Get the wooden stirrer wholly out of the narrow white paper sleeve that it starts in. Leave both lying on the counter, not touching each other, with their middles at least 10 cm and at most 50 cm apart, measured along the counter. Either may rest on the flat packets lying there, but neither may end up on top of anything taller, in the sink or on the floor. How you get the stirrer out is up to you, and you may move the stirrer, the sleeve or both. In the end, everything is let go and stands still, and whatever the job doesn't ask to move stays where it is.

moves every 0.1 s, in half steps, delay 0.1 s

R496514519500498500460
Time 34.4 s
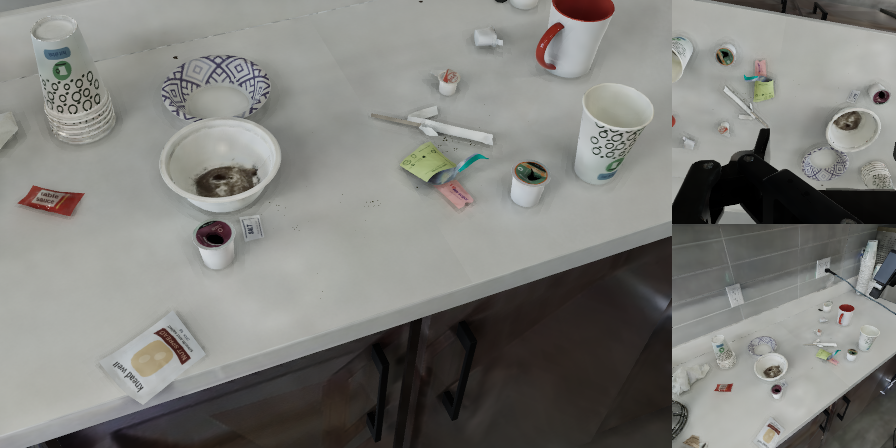C549 R538578389487598517414498450088e613526278

R492528537500496498460
R483558573497488497460
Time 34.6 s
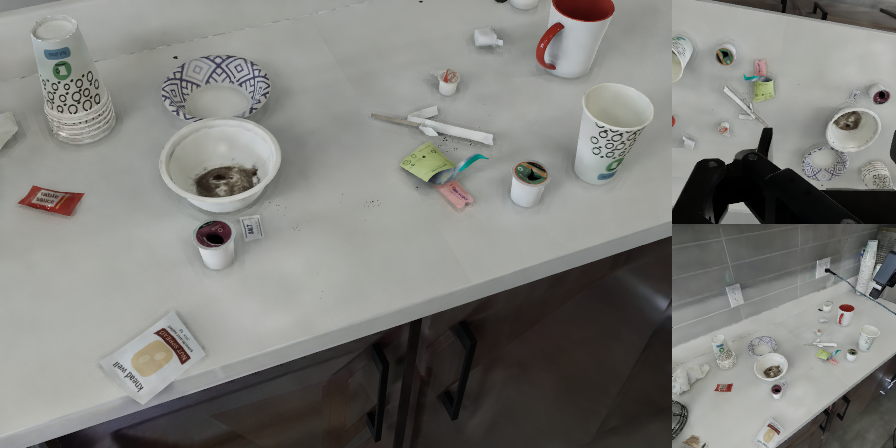C549 R538579389487598517414498450080e612526278

R480580603497482495460
R477600628494476493460
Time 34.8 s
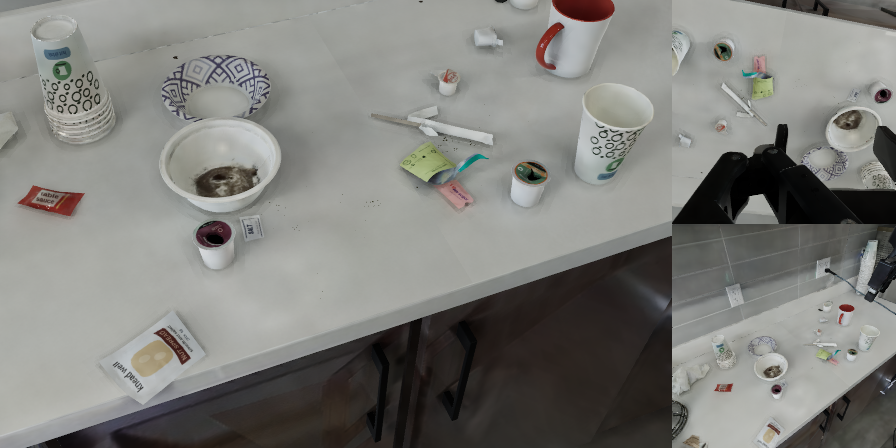C549 R536582393487598517415498448060e611524282

R476612641494472489464
R472614645494466489474
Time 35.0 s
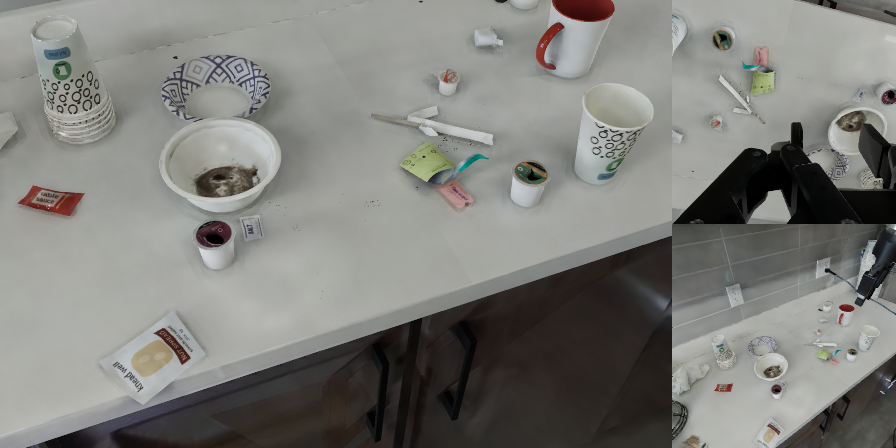C549 R535590401487598515418498443041e607521290

R469612648493464487483
R467612649493462487493
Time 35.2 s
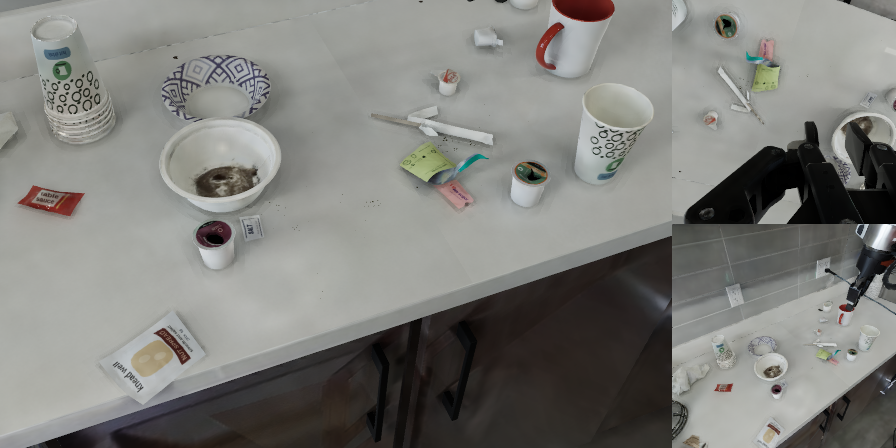C549 R533600410488599513423499436023e602518300

R467614647493460487500
R466618645493460487500
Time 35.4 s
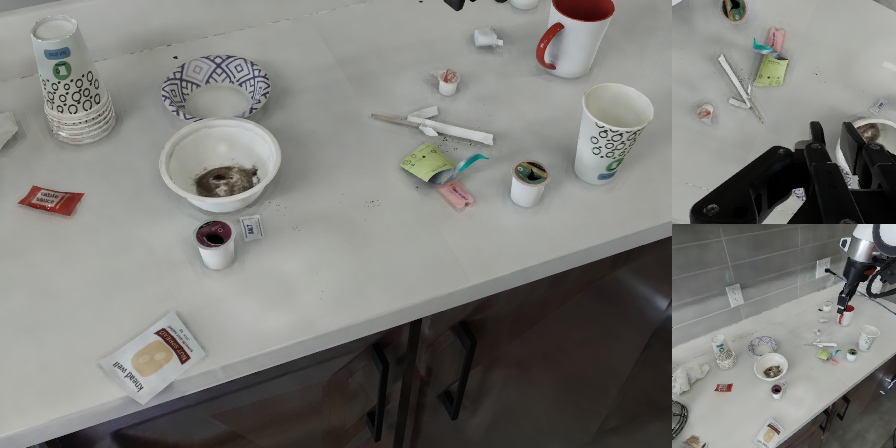C549 R531609420490599510429500430019e597516312

R468620644493460487500
R469626640493460487500
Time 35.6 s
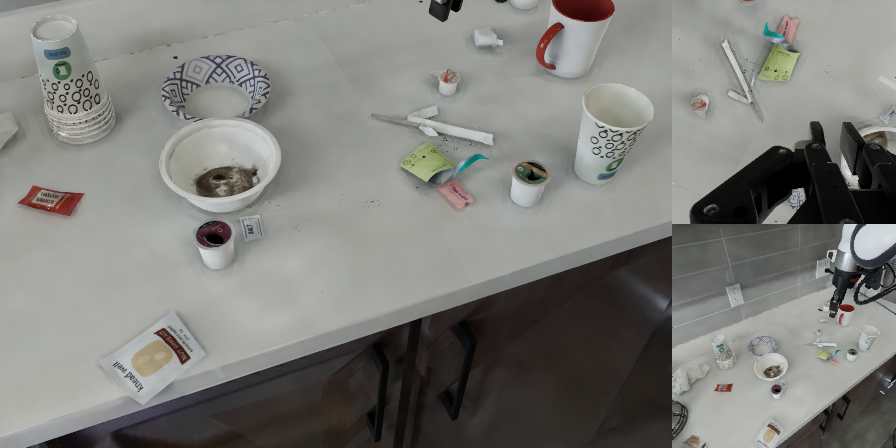C549 R529618428492599507436500423019e591517324

R471630637494460489500
R473636631495464489500
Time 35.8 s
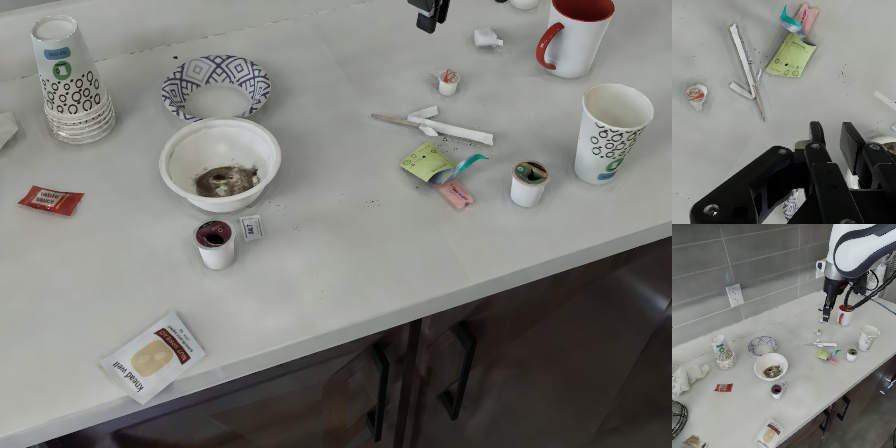C549 R527628437494600504444500417019e585520336

R475642628496466491500
R477646618496470491500
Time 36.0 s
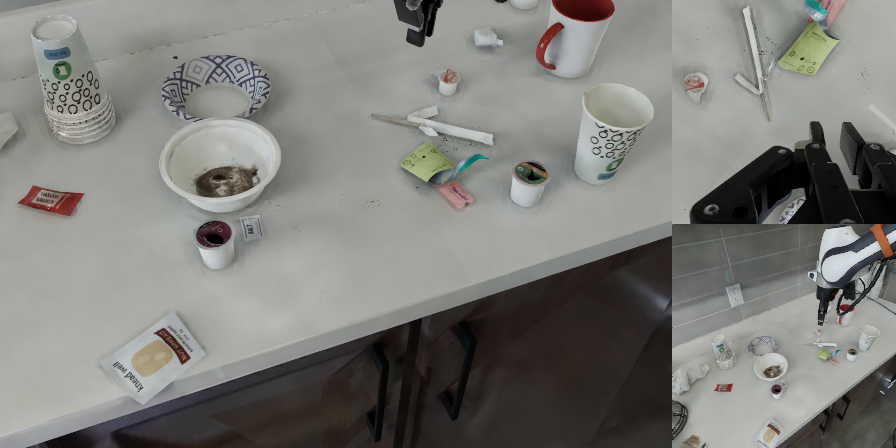C549 R526638444496600502452500412019e580525347

R477650609496474493500
R481642592499482496500
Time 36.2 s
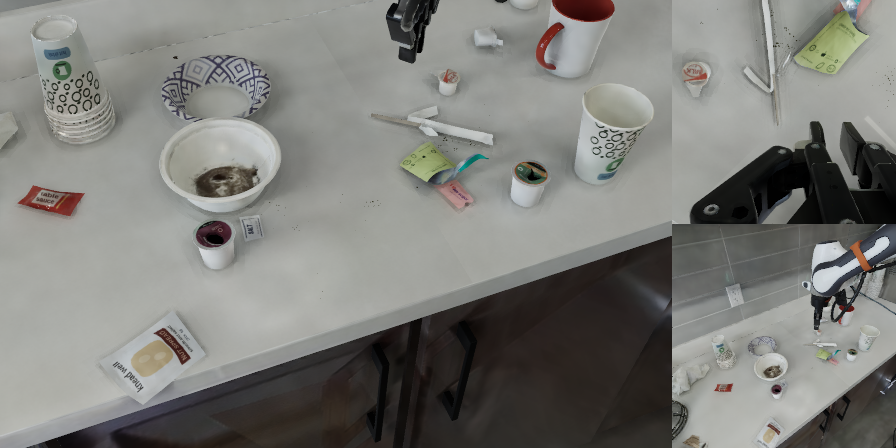C549 R524650451499600500458499409019e576532356

R483634580502488498500
R489614562502492500500
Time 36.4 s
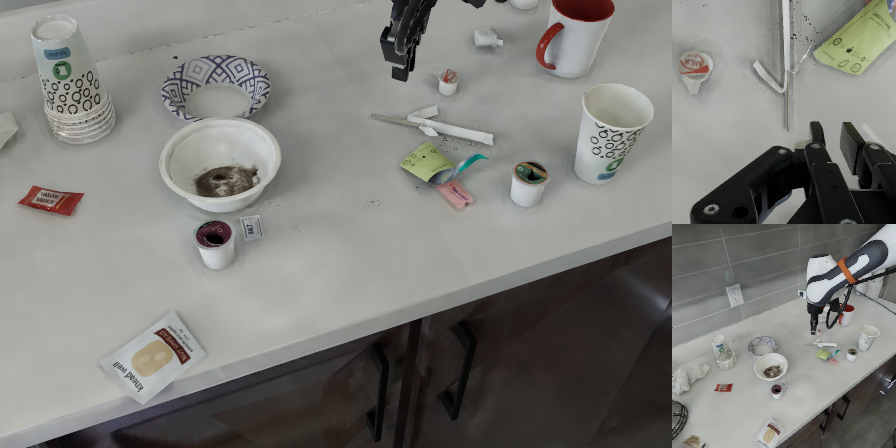C549 R523661456500600499461499408019e573539364

R490594549504494499500
R494566538
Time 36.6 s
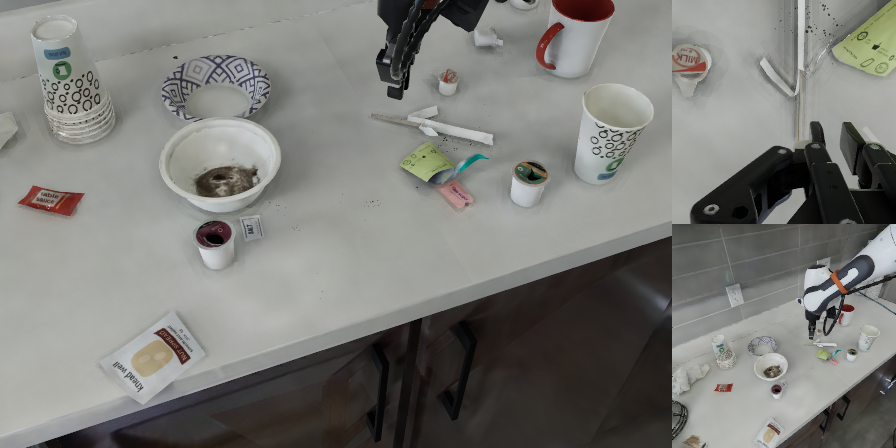C549 R523671459500600498463498407019e570544369

R494546530
R497522525
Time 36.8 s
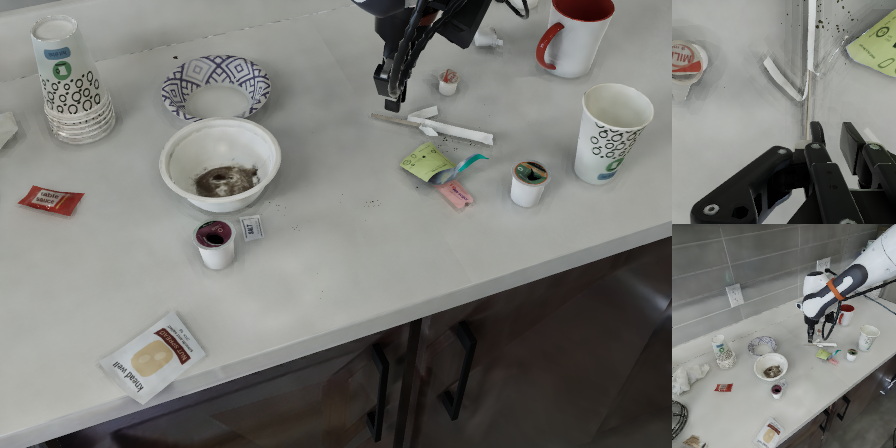C549 R522677460500600499463499407019e569548372

R499506523
R498498521
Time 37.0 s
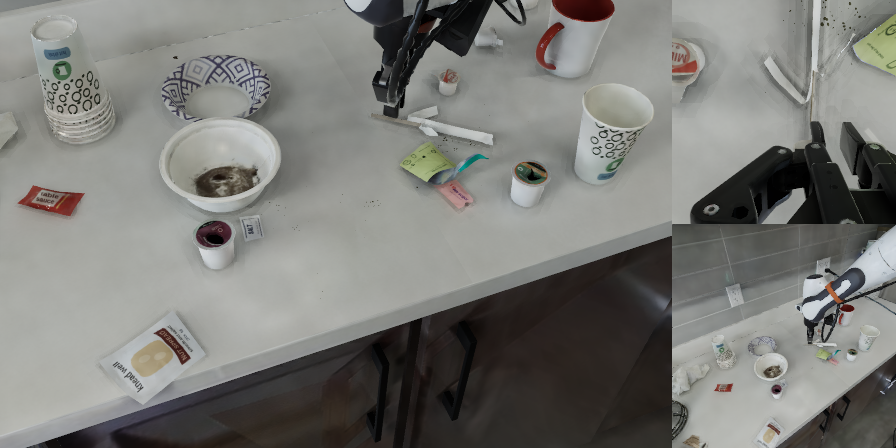C549 R522679460500600499463499407019e569549373

R500496520
R501498516
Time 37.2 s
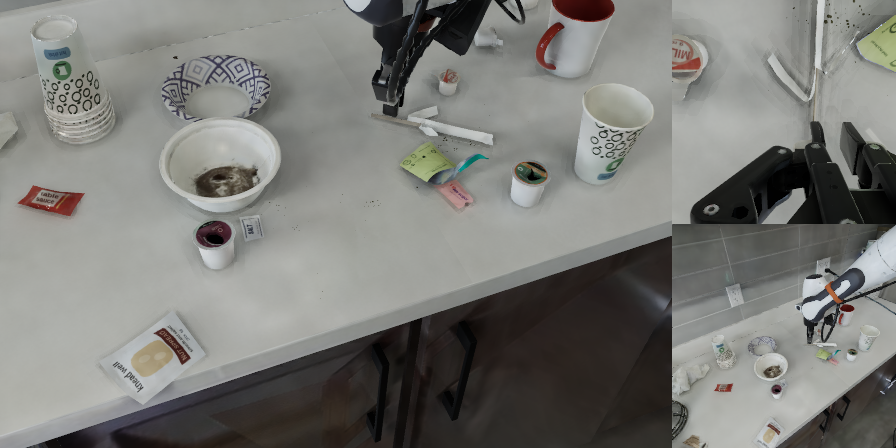C549 R522679461500600500463500407019e569550373

R502502510
R501504504
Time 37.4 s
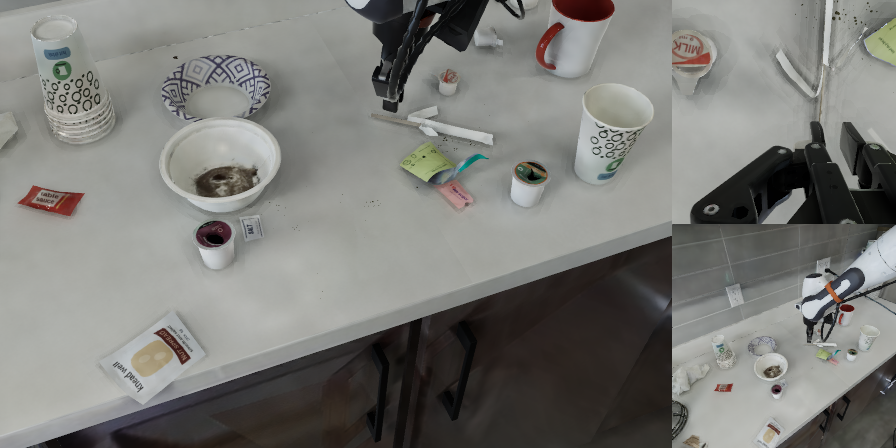C549 R522678462500600500464500407019e569550373

hold
hold
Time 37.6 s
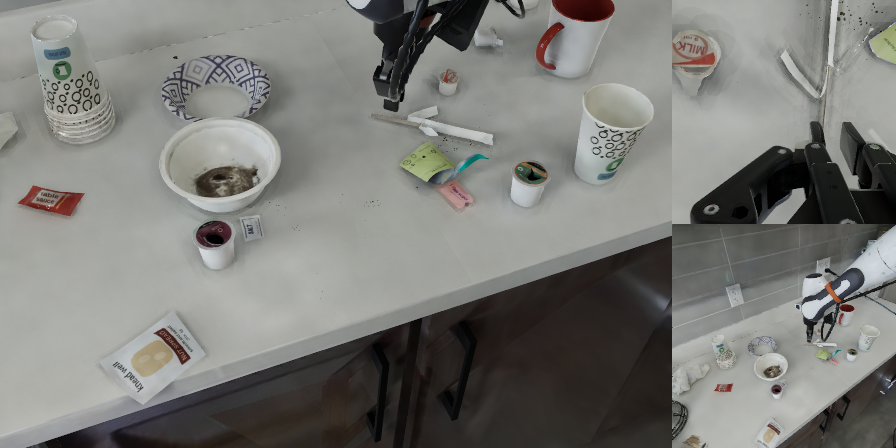C549 R522678463500600500464501407019e569550373

hold
hold
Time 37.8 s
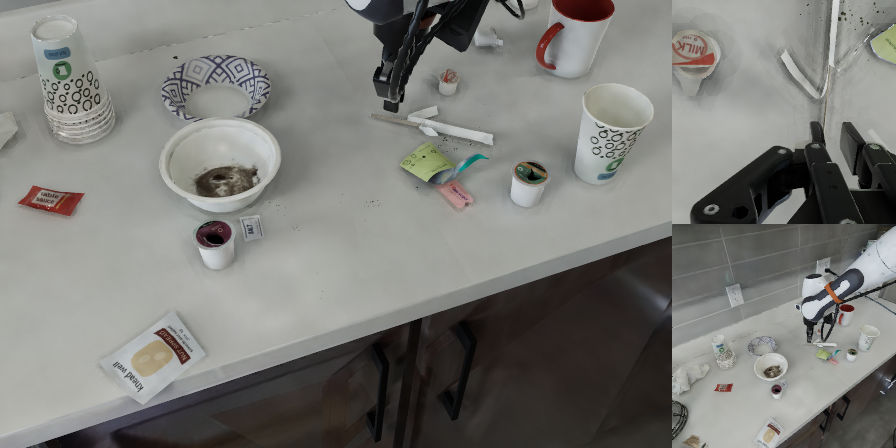C549 R522679463500600500464500407019e569551374

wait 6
R500506498
R500516498
R500524498
R498530500
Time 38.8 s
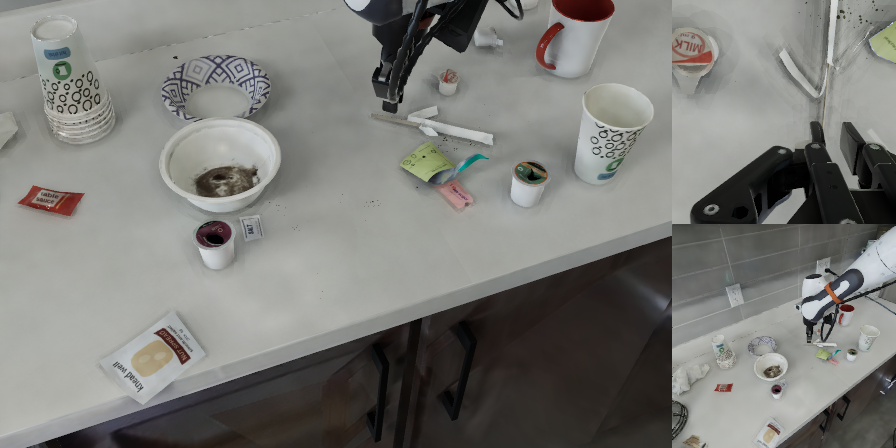C549 R522679463500600500465500407019e568551374

R498528502
R497526505
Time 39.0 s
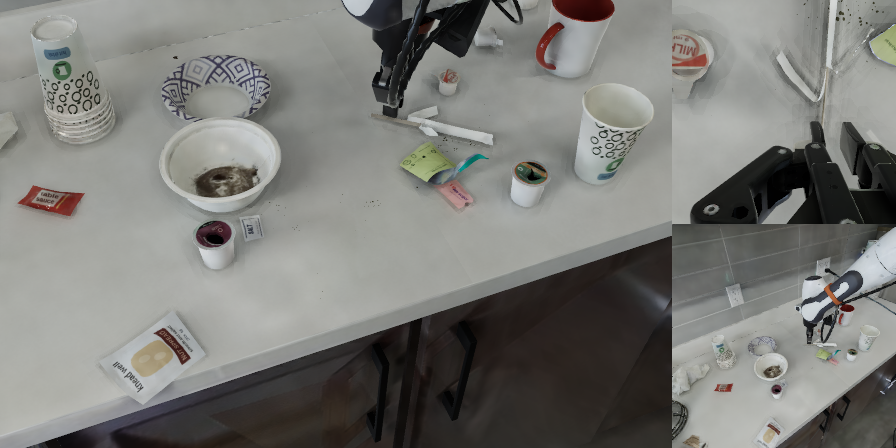C549 R522681462500600500465500407019e568552374

R497524505
R497518507
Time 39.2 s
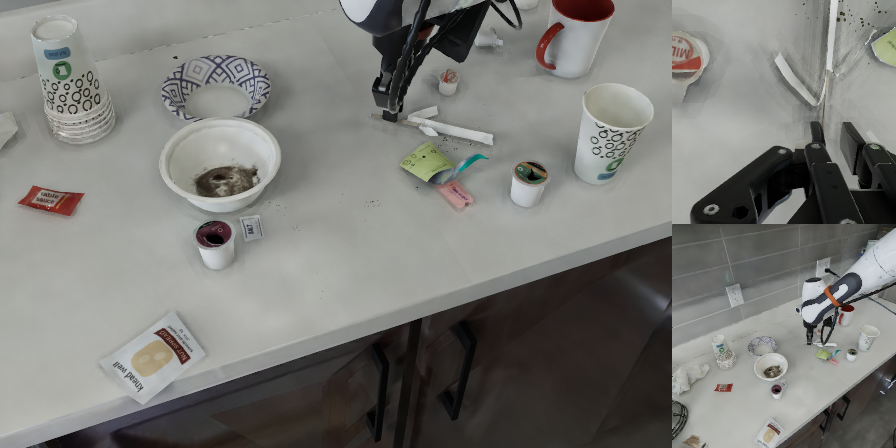C549 R522683462500600500465500407019e568552375

R497516507
R497516507
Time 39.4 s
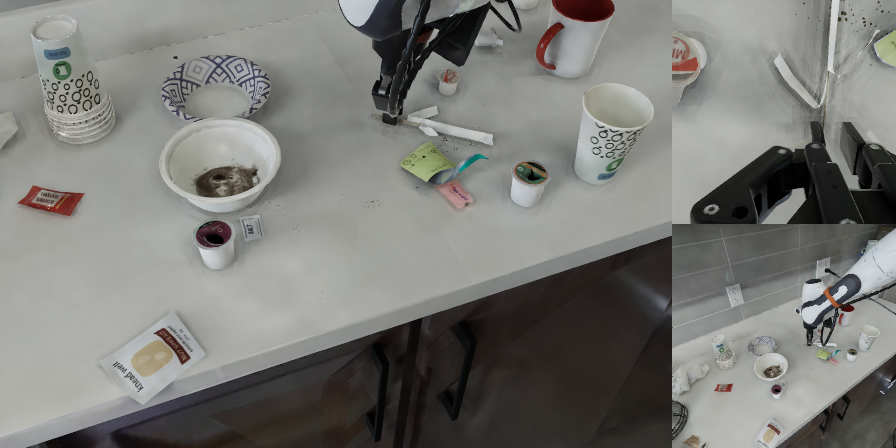C549 R522684462500600499465500407019e568553375

R497514507
R497512507
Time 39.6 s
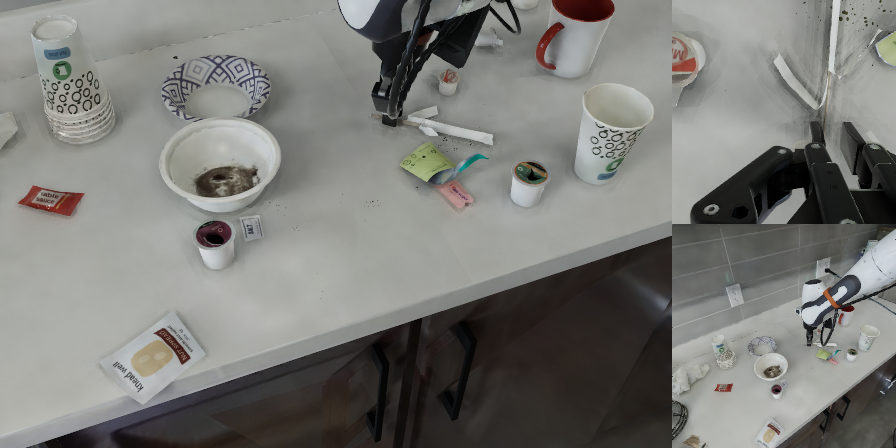C549 R522685462500600500465500407019e568553375

R497510507
R497508507
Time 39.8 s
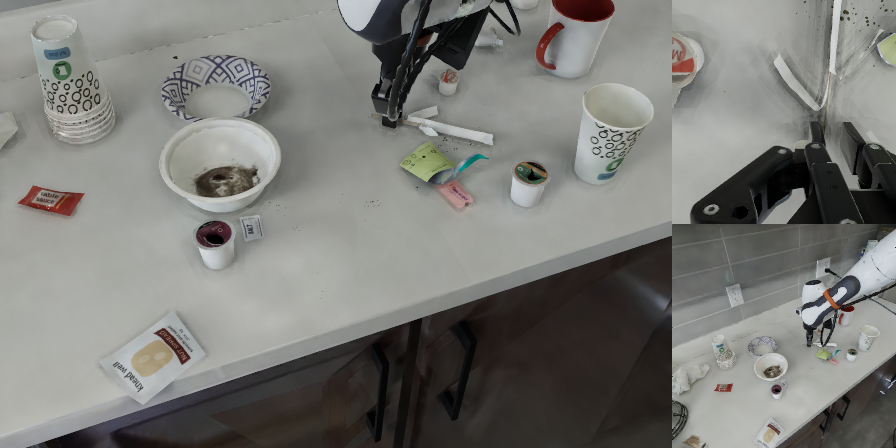C549 R522685462500600499465500406019e568554376

R497506507
R497504505
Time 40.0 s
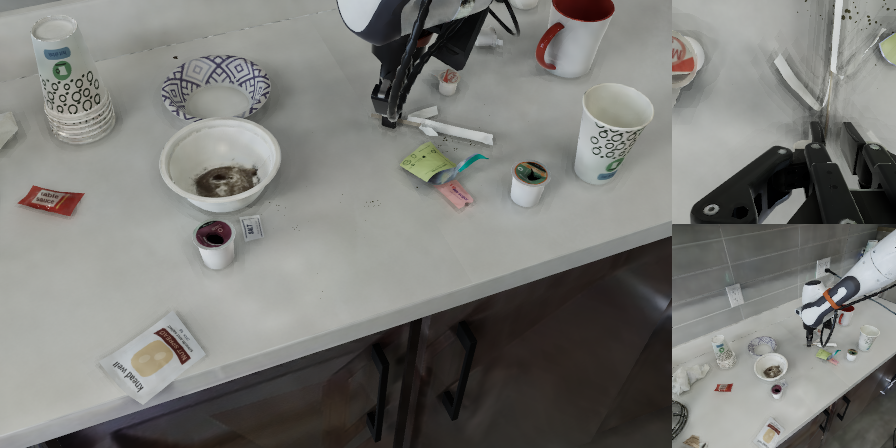C549 R522686462500600500465500406019e568554376

R498504502
hold
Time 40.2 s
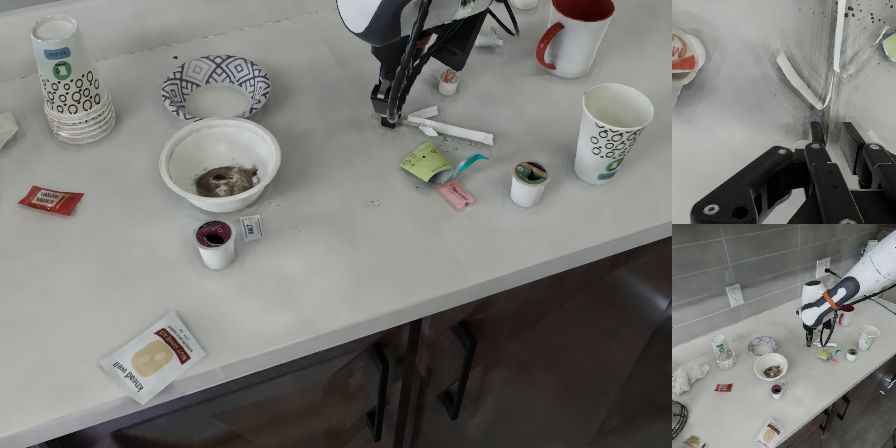C549 R522686463500600500465500406019e567554376

hold
hold
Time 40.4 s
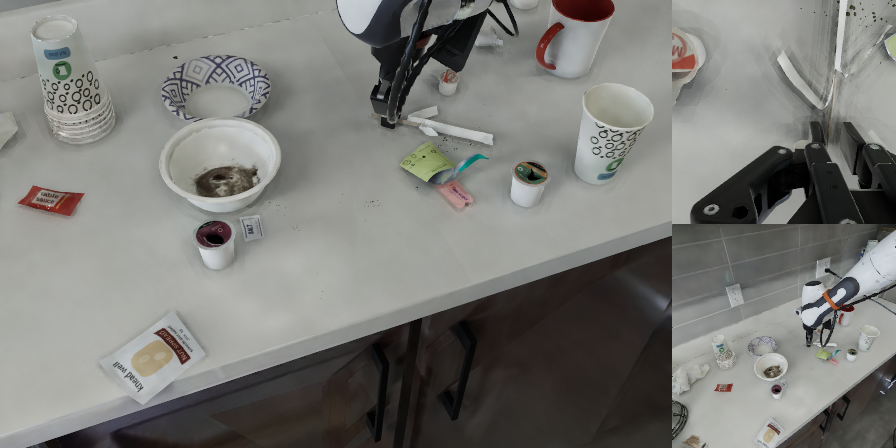C549 R522686463500600500465500406019e567555376

hold
hold
R500498500500500500481
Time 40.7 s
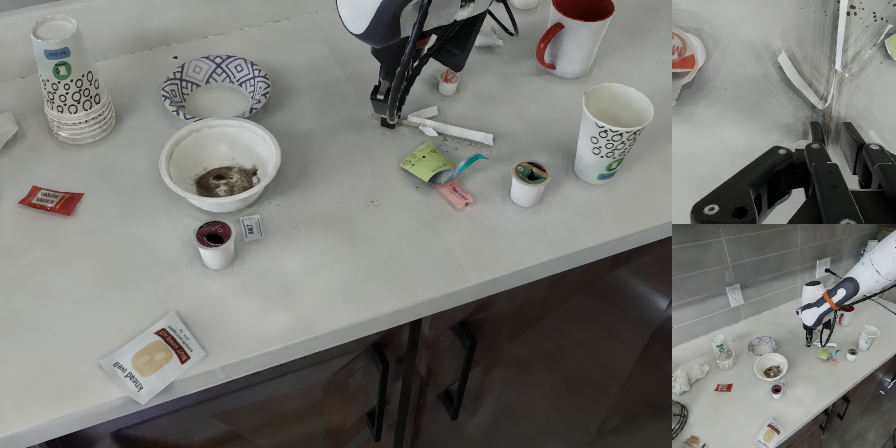C549 R522686463500600500465500406019e567555376

R500498500500500500481
R500498500500500500484
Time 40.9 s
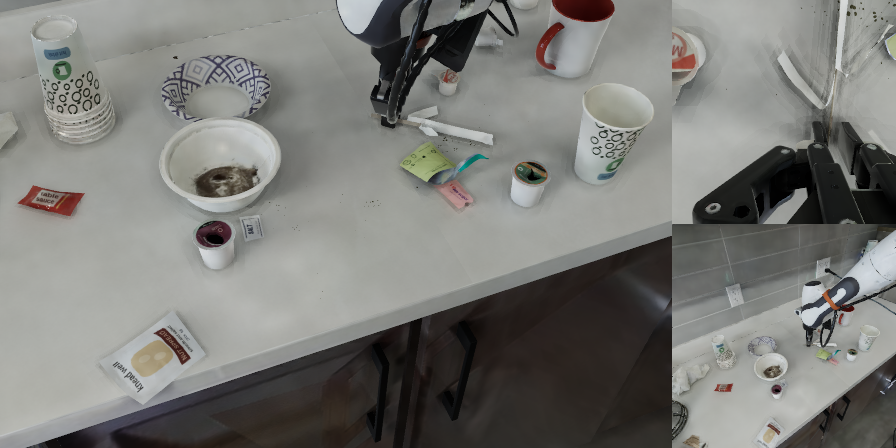C549 R522686463500600500465500406011e567555376

R500498500498502500494
R500496498
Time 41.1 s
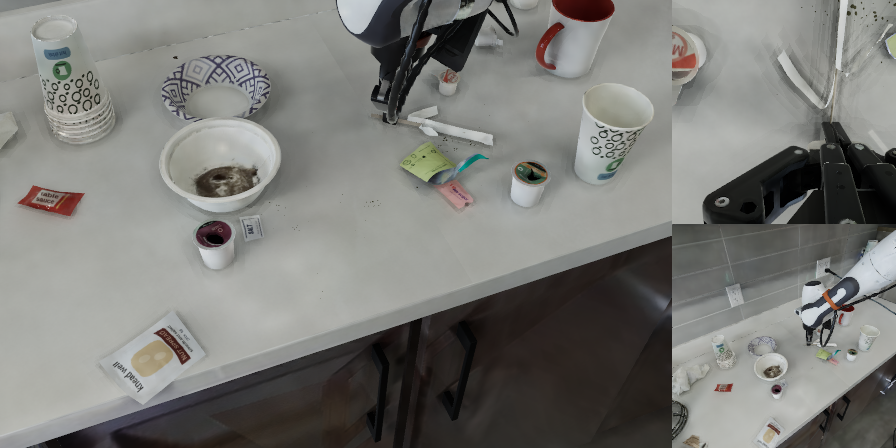C549 R521686463500600500465500406002e567555376

R502494498
R502488498501500504500
R502482498502500510498
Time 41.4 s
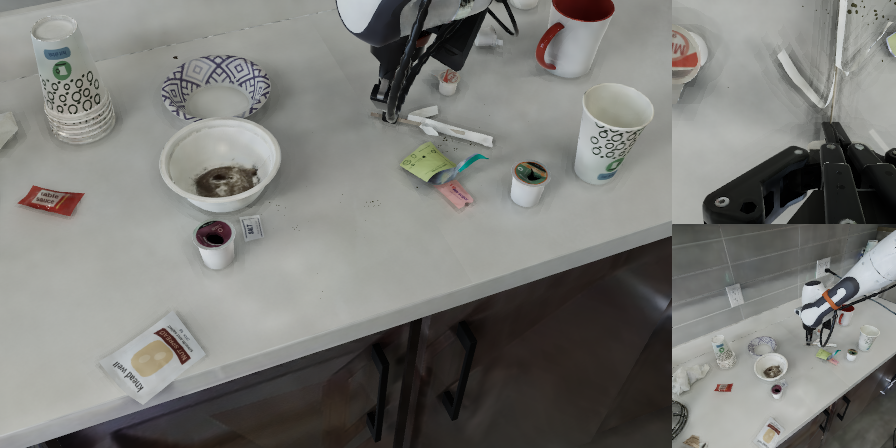C549 R521686463500600501464500407002e567555376

R501472496506500519498
R504464491508500527498
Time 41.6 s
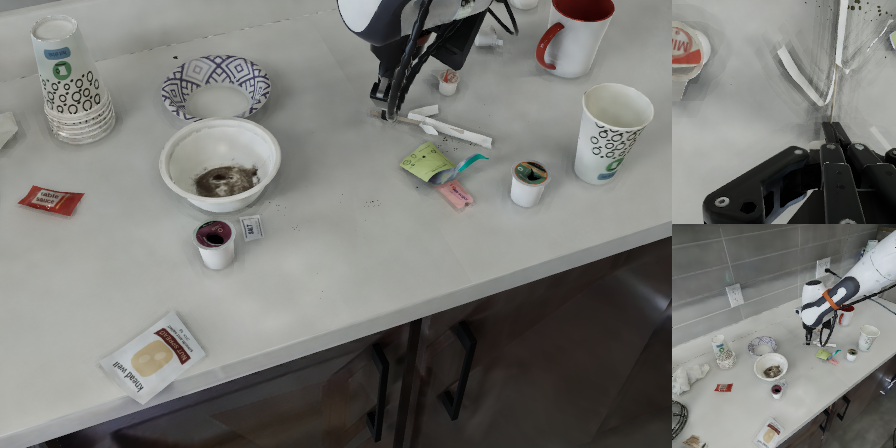C549 R521685464498600502464501407002e568554376

R510456481509498533498
R515448474510498537498
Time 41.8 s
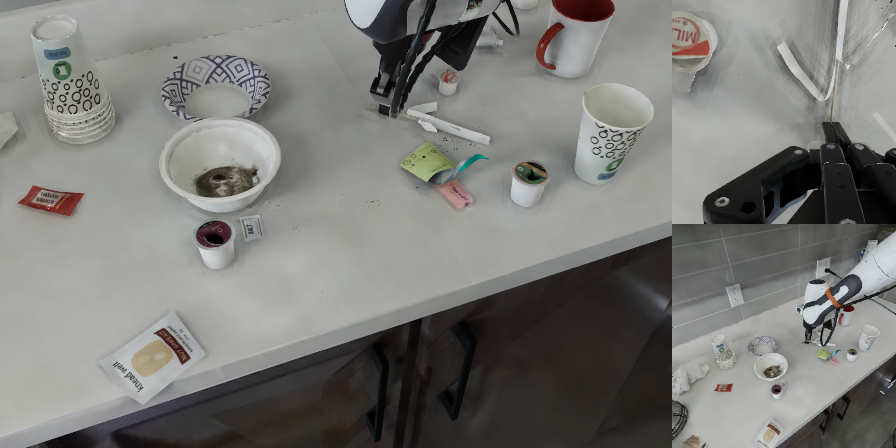C549 R520684466491599505463501407002e571553377

R518442469512496536498
R519440467512496536498
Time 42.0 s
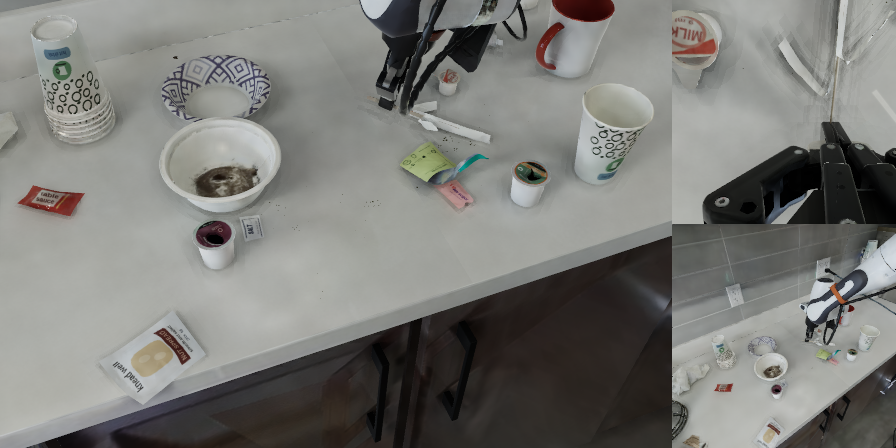C549 R520681467481598508463500407002e576551377

R517440468512496534498
R514444468513496530498
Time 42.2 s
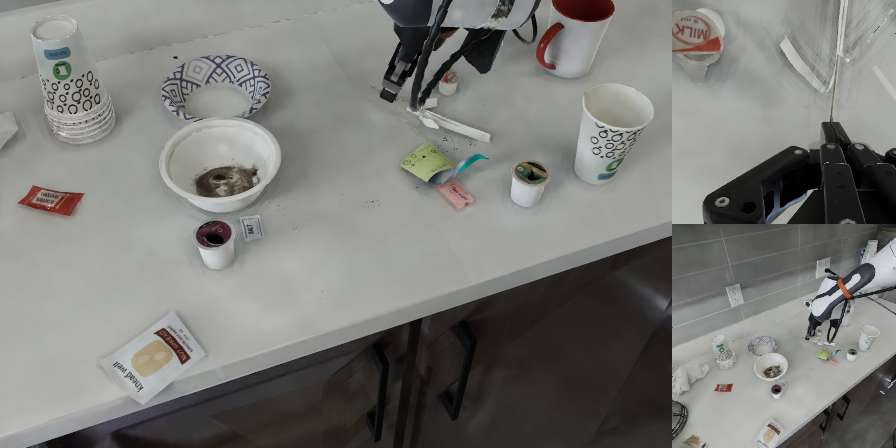C549 R520678467472595511463500407002e581548376

R504452472509498523498
R495460477507498515498
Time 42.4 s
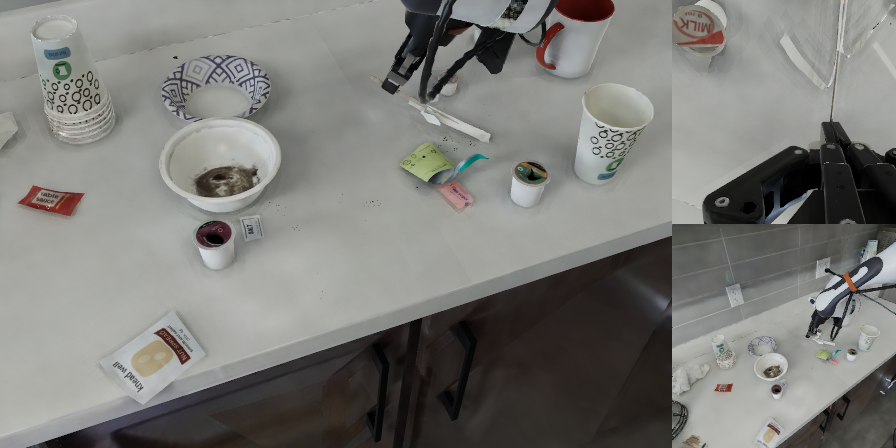C549 R520674467463592514463499407002e586546376

R480470482503498505498
R468476486
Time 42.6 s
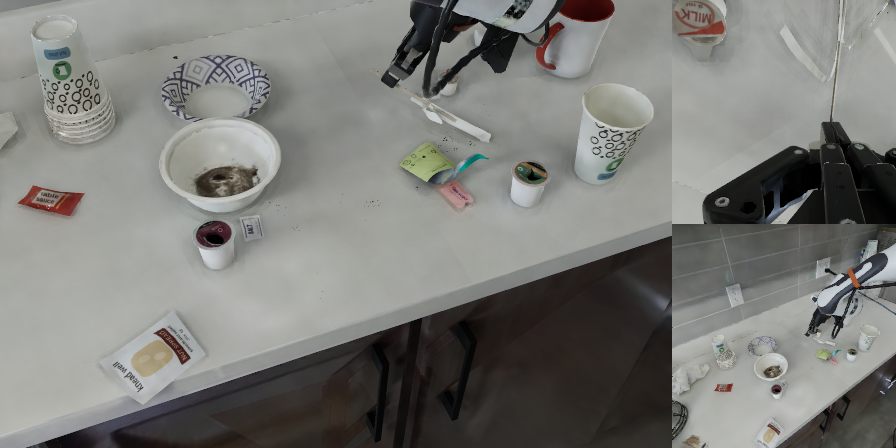C549 R519671467460590515463499407002e589545375

R459484493501498494498
R453488502498498490498
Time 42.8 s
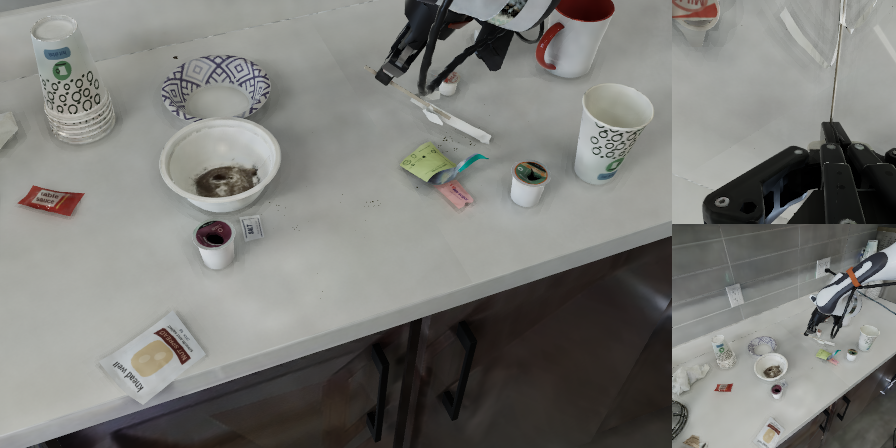C549 R517670466459590515464499407002e588545375

R451496509495498487498
R455502510493498485498
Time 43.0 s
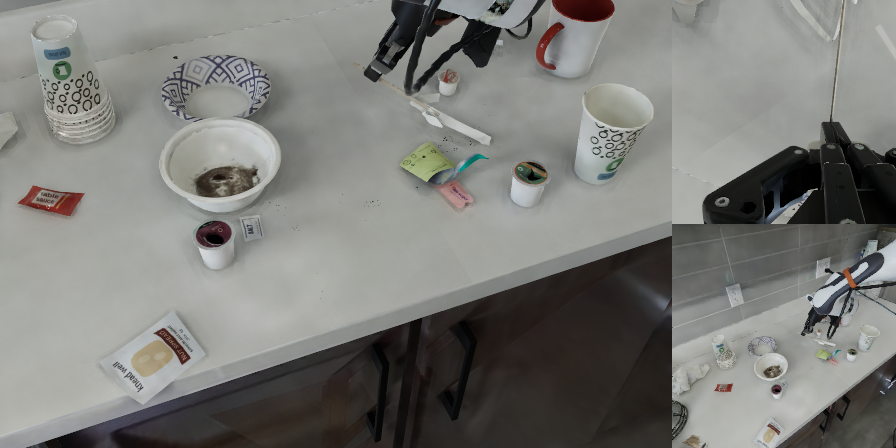C549 R513669467460591516464500407002e585545375

R466508512493500485498
R474514512493500487498
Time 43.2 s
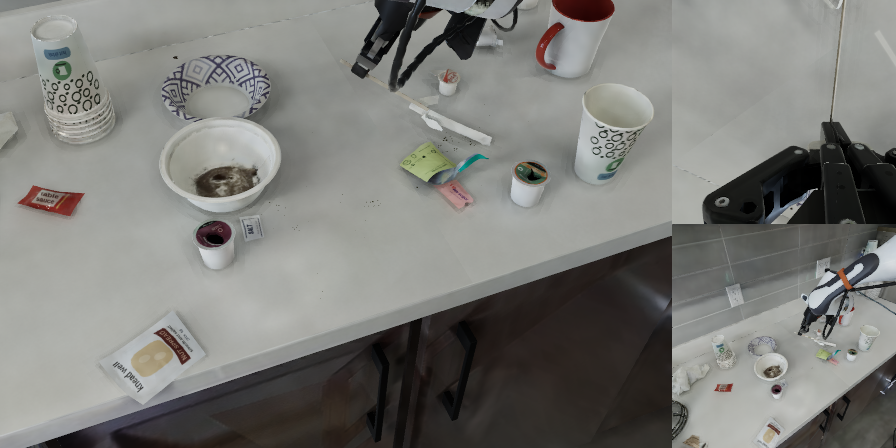C549 R509668468463592515464501407002e581546374

R480518511494500489498
R486516509494498489498
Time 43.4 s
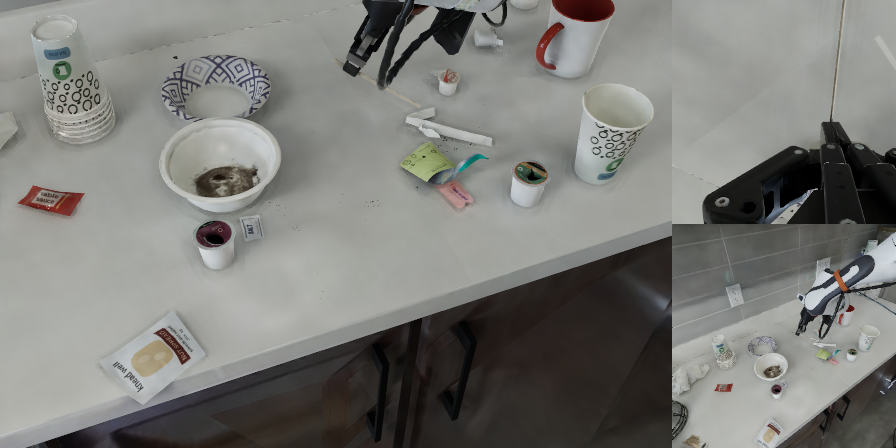C549 R506668468465593514464501407002e578547375

R487514507494498491498
R489512505494498491498
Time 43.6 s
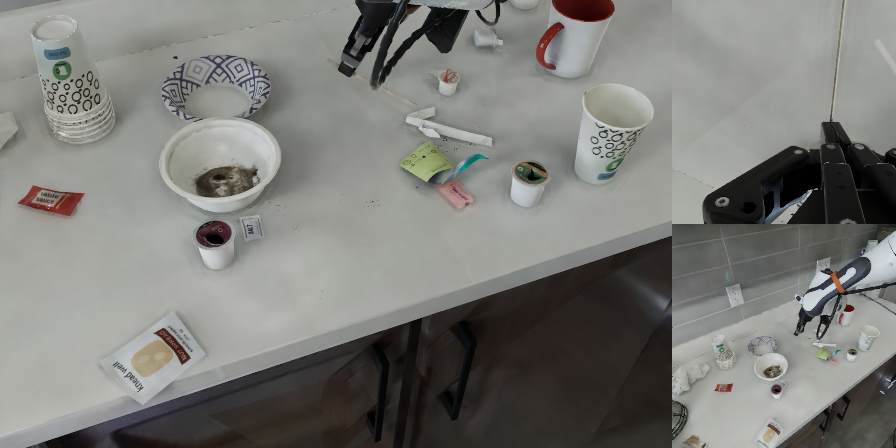C549 R505669469467593514464501407002e577549375

R489510505494500493498
R489510505494500491498
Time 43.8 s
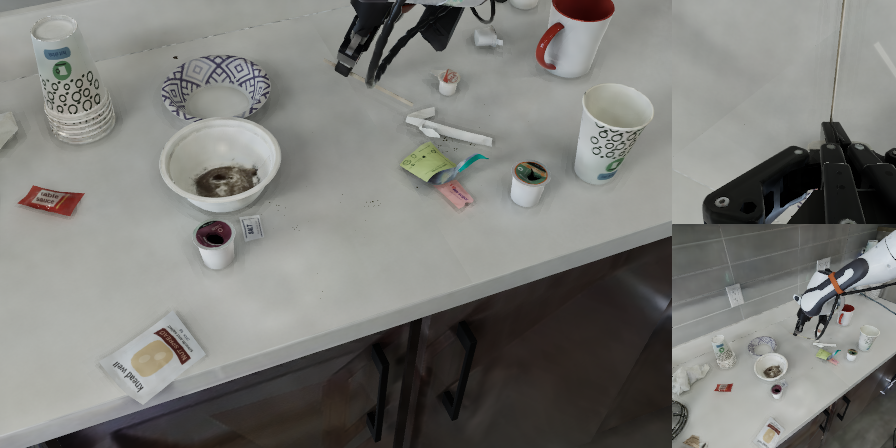C549 R503670470468594513464500407002e576550376

R488510503496500491498
R492508502496498493498
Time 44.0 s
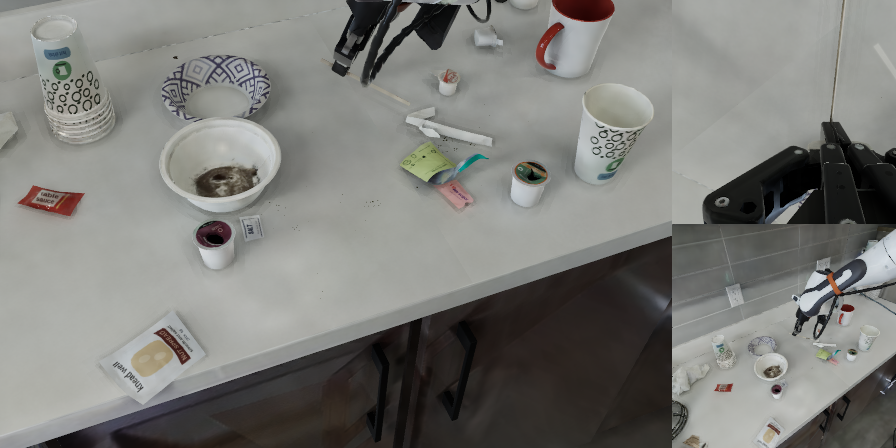C549 R502670470469594513464500407002e575550376

R498506498497498495498
R502506498495498495498
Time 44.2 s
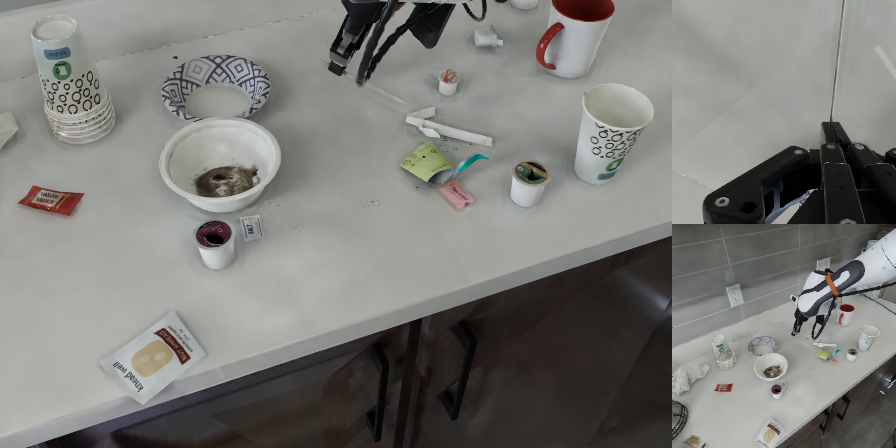C549 R501670471469594513464501407002e574551376

R505506497495498495498
R505506495497498495498
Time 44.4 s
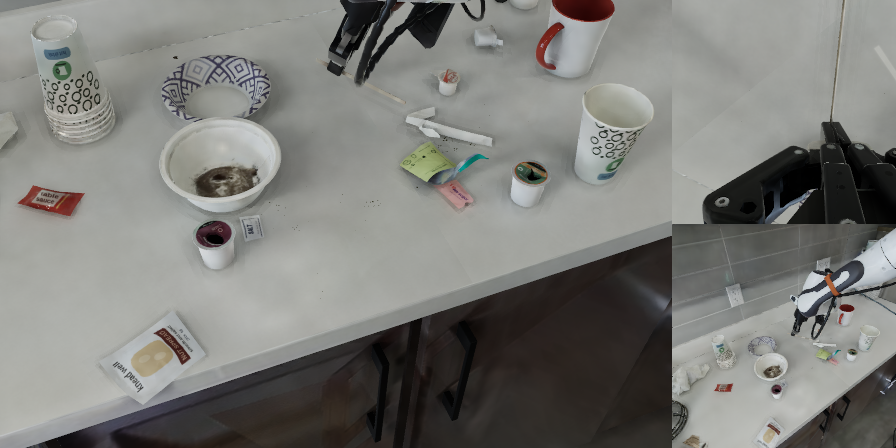C549 R501670471469594512464501407002e573551376

R505506495
R503504495
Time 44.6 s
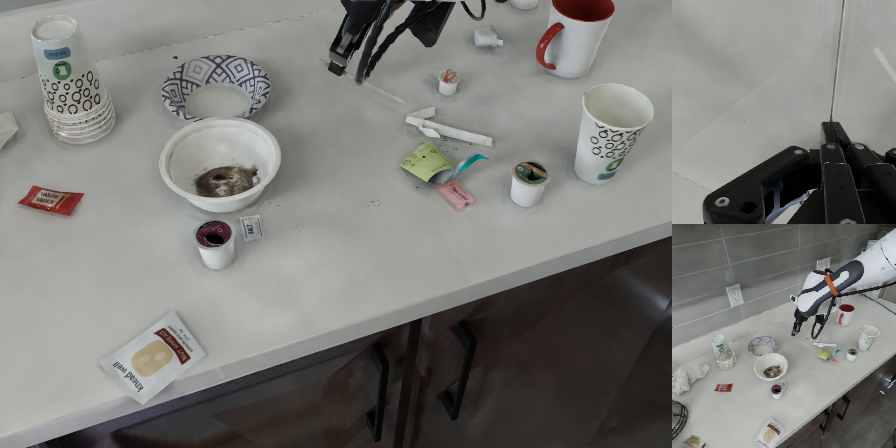C549 R502670471470595512464500407002e573552376

R501502496
hold
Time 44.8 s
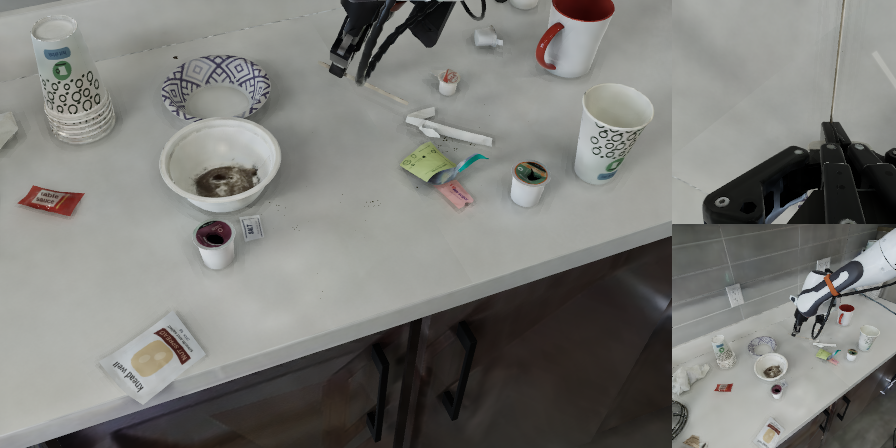C549 R502671471471595511465500407002e573552376

hold
hold
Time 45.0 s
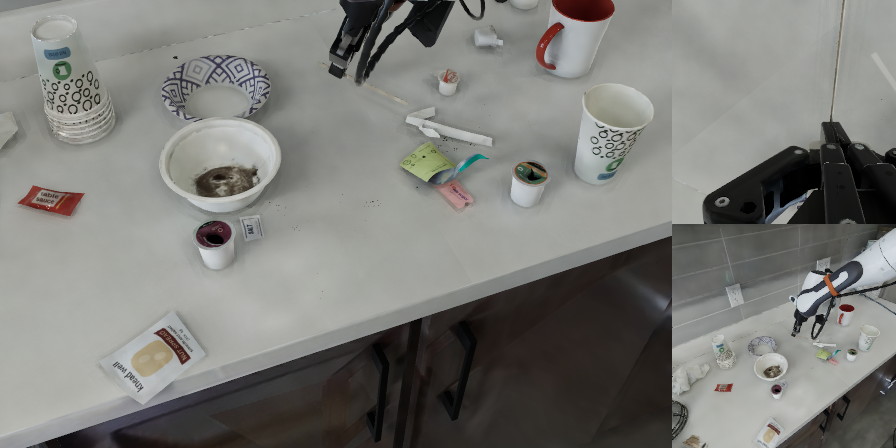C549 R502671470471595511465500406002e573552376

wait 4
R480504504496502493498
R461508511492502483498
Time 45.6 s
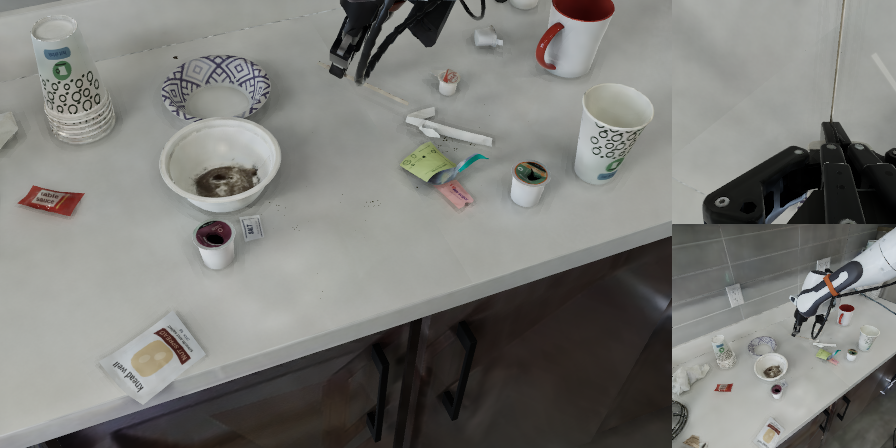C549 R502671470472595511464500407002e572552376

R448524515490500474498
R439542520489500468498
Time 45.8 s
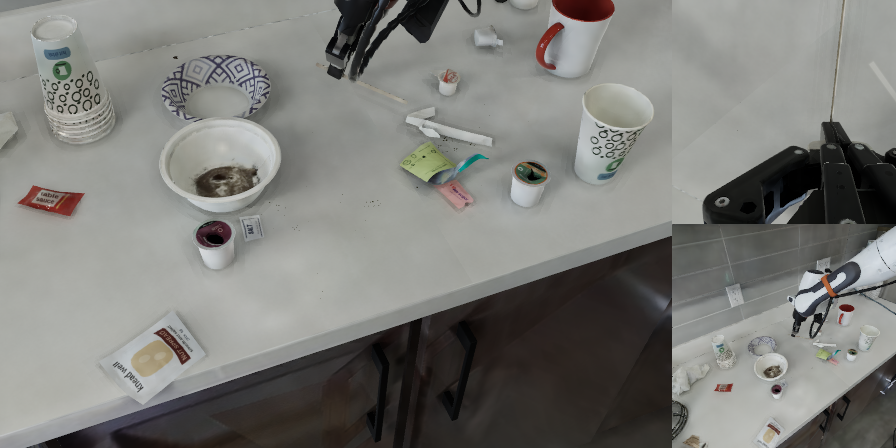C549 R500671470477597508464499407002e570553376

R447556522489500470498
R460566525492500475498
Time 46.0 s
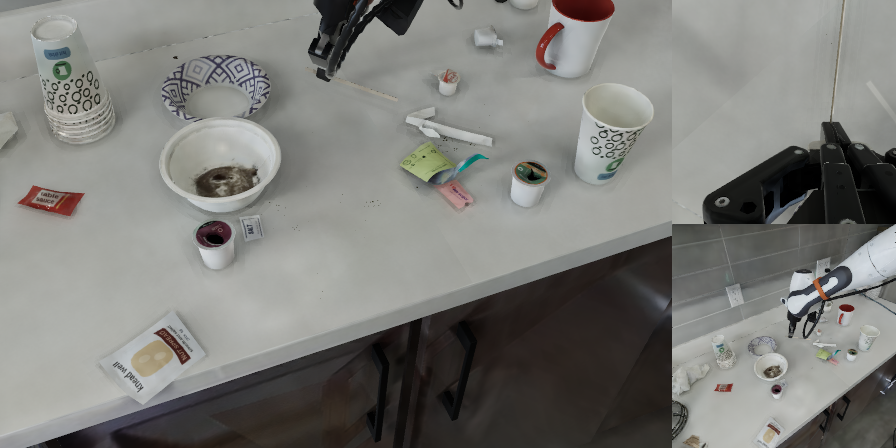C549 R496673470486599505464499407002e564558376

R475566526497502486498
R485560526499502494498
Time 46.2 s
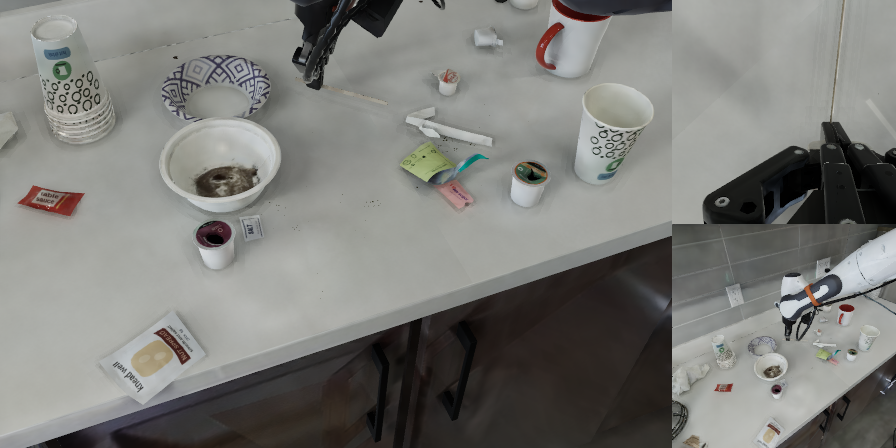C549 R494677470493600502464500407002e560564378

R493546522
R496532517
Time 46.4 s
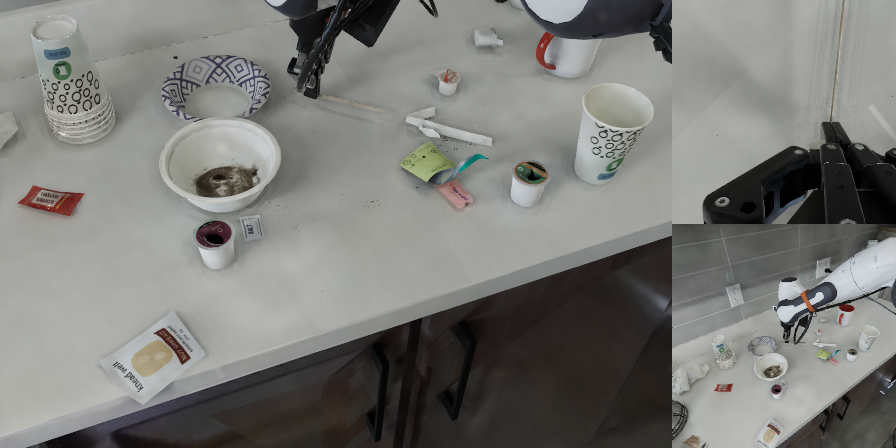C549 R493682471495600502464500407002e558569379

R494516511
R493506508
